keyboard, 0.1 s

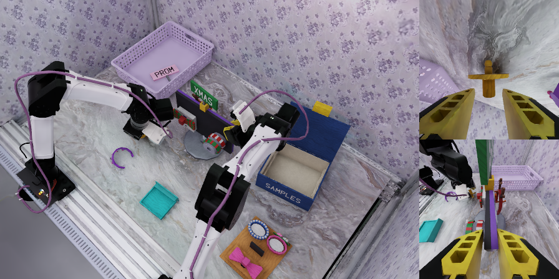R 58 880 645, -66 48 58, 66 -1 75, 19. L -254 1010 747, -22 88 42, -50 27 -83, 41. Camera 1057, 0 82 57, 100 1 0

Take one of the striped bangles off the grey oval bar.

R> x1 L> d3 r5 s2
